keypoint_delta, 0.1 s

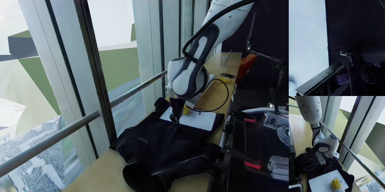R 134 462 628, 0 100 0, -54 0 -84, 9. Camera 519, -4 41 91, 100 9 0

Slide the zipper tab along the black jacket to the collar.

R499499500496501491505500505
